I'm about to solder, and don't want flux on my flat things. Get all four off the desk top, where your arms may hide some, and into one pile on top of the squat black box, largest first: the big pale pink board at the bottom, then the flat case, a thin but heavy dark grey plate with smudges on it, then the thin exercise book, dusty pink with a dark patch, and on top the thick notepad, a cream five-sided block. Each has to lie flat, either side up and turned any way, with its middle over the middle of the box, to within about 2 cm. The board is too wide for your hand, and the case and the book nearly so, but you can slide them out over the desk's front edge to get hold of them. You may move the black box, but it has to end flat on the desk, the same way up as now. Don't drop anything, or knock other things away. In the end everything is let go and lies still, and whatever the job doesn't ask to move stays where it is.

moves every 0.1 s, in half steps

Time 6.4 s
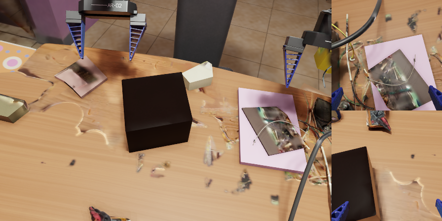C553 R469592351499561421400501502104e476546470 L575592331483583446406502533103e603555424

L498508502502494500500
L496514506504488500500
L485530511508474501500e492502497
L483542517512464501500e489502493
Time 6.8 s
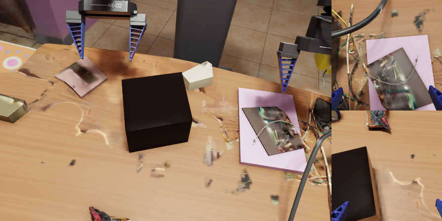C553 R469592351499561421400501502104e476546470 L574597332491585447402501518103e600556424

L474554522514458501500
L472560524516450503500
L470558524516454503500e459504481
L476550518514460501500e489502467
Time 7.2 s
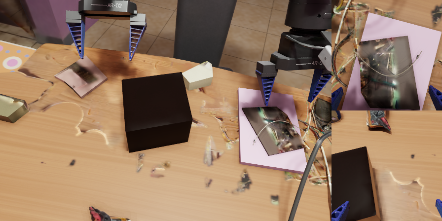C553 R469592351499561421400501502104e476546470 L570607336505589455401498487103e591556423

L487534511510474499500
L489524507506484498500
L494512505504492500500e507500487
L496504504e515500491
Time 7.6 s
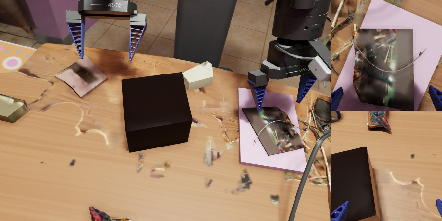C553 R469592351499561421400501502104e476546470 L568612338511591461404500473103e590557419

hold
hold
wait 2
L500512498
L502524494
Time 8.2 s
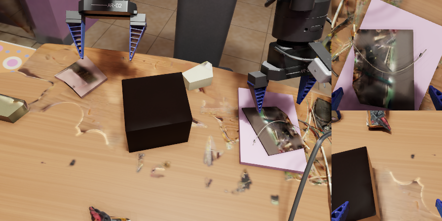C553 R469592351499561421400501502104e476546470 L568613337511591461404500473103e592557418

L505548490e534498481
L507564487e542498473
L509560489
L503550492
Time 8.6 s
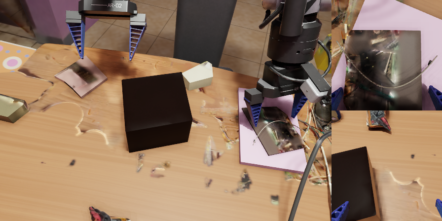C553 R469592351499561421400501502104e476546470 L569624335511591461404500473103e597556414

L502532496e526496478
L502516500e534494475
L504506498
L500506502
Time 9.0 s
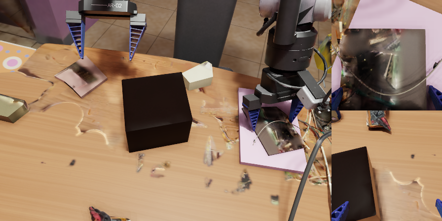C553 R469592351499561421400501502104e476546470 L569628335511591461404500473103e600556411

L500504500500500500460e517496487
L500504500500500500460e517496487
L504502498500500498460
L504502500500500498460
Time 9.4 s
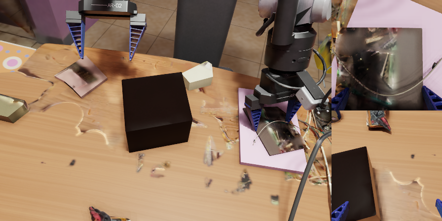C553 R469592351499561421400501502104e476546470 L568628335510591461404499473088e602555410

L504502500500500498460
L504502502500500500460
L502500506
L501500510
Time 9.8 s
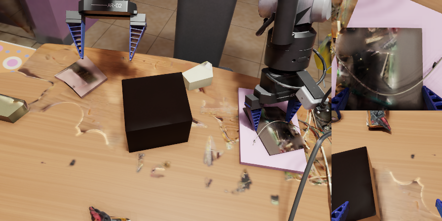C553 R469592351499561421400501502104e476546470 L568628335510591460404499473088e603555410

L496498526500508498490
L489498539500514498490e535494509
L482496553500524500490e547490514
L477496560500532500490
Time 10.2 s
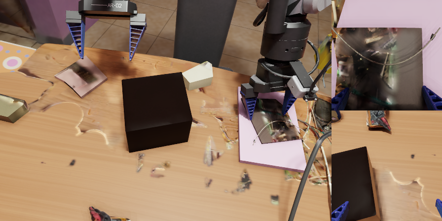C553 R469592351499561421400501502104e476546470 L567628343507591460401501485088e609554413

L467494564500544502490
L463492559500552502490
L464486551500558502490
L460478545500562502490
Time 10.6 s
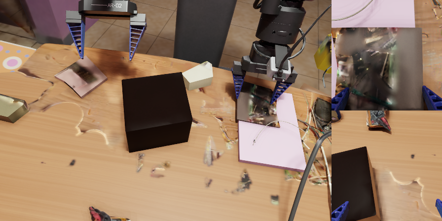C553 R469592351499561421400501502104e476546470 L561627356491592461403501524088e619550416

L457468539498564502490
L455462536498564504490
L451462532498564504490
L451466532498564502490
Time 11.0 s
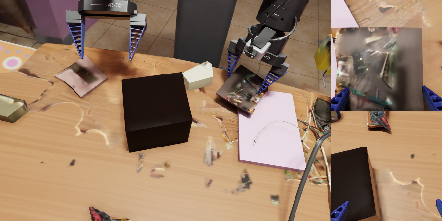C553 R469592351499561421400501502104e476546470 L553621365475592470424500565088e627545409

L445474532498564504490
L443482532498564504490e500490456
L441488531498564502490e490496453
L441492531498562502490
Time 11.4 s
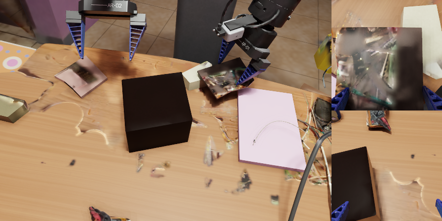C553 R469592351499561421400501502104e476546470 L542619372463592485462500593088e627543399

L443494532500562502490
L443494532500562502490
L446498524498552504490
L450504522498542504490
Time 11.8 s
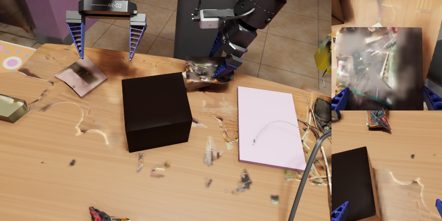C553 R469592351499561421400501502104e476546470 L533620379460592501502500600088e622542389

L467510515500526502490
L473510508500514502490
L486508503
L488502503
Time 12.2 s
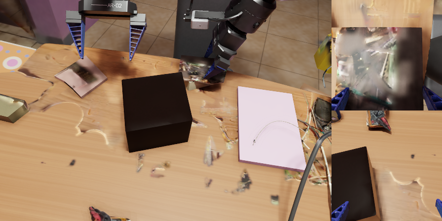C553 R469592351499561421400501502104e476546470 L529622380460592505511500599088e618543386

L492498499
L492498499
L494498500
L494498500
L494498500
L494498500
L496498502
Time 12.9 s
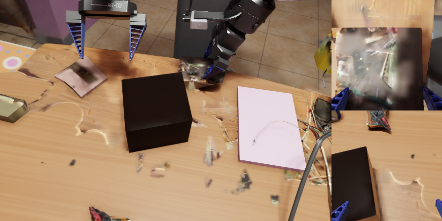C553 R469592351499561421400501502104e476546470 L528622380460591505512500599088e618543386

L496498502
L498498502
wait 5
L500498498500500500517
L500498498500500500517
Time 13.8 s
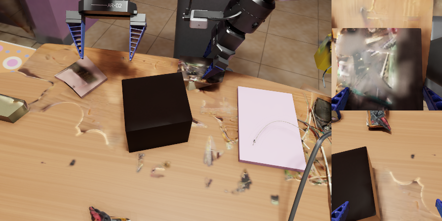C553 R469592351499561421400501502104e476546470 L528622380459591505512500599095e618543386

L500500498500500500514
L504504500
L504504500
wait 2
L502492502
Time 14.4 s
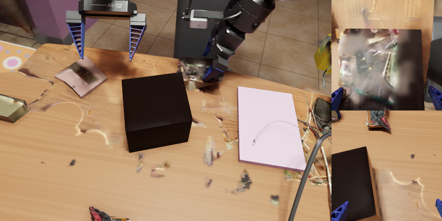C553 R469592351499561421400501502104e476546470 L528622380459591504512500599103e618543386

L500484502
L503472486500492502500
L508466473500484502500
L520466449500468502492
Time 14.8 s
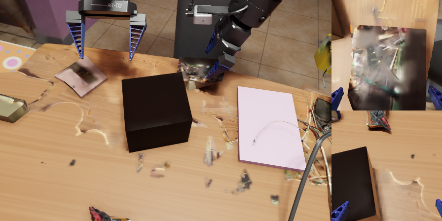C553 R469592351499561421400501502104e476546470 L529617378459591502507500600103e619542386

L526470432500456504492
L535478413498446504486
L538482405498440506490
L540486399498438506486
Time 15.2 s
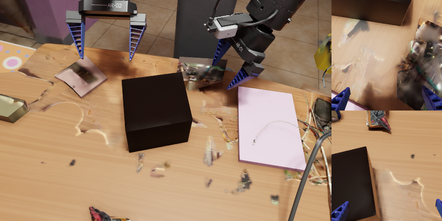C553 R469592351499561421400501502104e476546470 L537612359459590484464500593084e624541390

L540488397498438506491
L538498397498438504488e484520525
L539508395498438502493e468528520
L537520395500436502491
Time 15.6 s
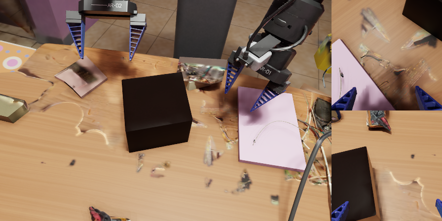C553 R469592351499561421400501502104e476546470 L545612338468588466427500568070e620545393

L535526388500436500494
L531530392500440500493
L531532394498442500500
L527532414500452500500
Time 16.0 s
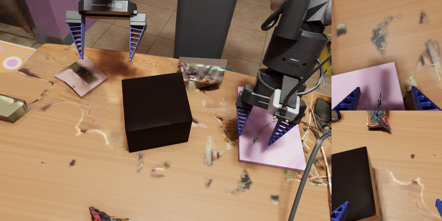C553 R469592351499561421400501502104e476546470 L551619316485588455405500532062e609548389

L522528430500462500500
L516520451500474500500
L508512471500484500500
L505504486500492500500
